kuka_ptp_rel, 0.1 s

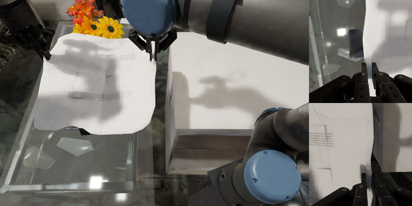R joints -50 -80 -103 -86 90 60, 406 -140 353, 0 -1 -100, -36 -93 1, 9. L joints -90 -94 -90 -85 90 20, 523 170 354, 0 0 -100, -36 -93 0, 9. Camera 19 -13 749, 49 -16 -85, -33 -94 -1

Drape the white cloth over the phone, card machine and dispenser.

R: PTP_REL {A1 0.27, A2 -0.35, A3 -0.44, A4 0.79, A5 0.00, A6 0.27}
R: GRIP(0.0)
L: PTP_REL {A1 0.33, A2 -0.01, A3 -0.70, A4 0.71, A5 0.06, A6 0.06}
L: GRIP(0.1)
